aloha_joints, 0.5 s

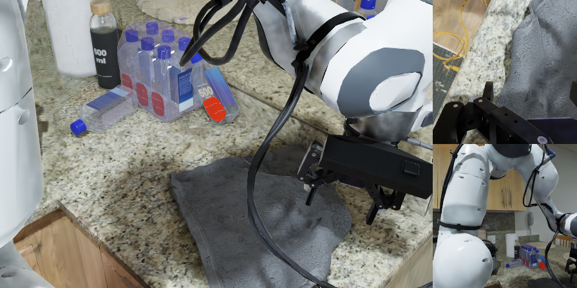R joints -7 7 -10 -133 13 134 -40, 482 -121 156, -4 13 -99, -24 96 14, 85. Camera -97 -258 701, 69 42 -60, 52 -85 0
[-0.117, 0.128, -0.176, -2.314, 0.224, 2.346, -0.691, 0.99]

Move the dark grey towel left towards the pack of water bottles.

[-0.184, 0.327, -0.157, -2.223, 0.452, 2.297, -0.912, 1.00]
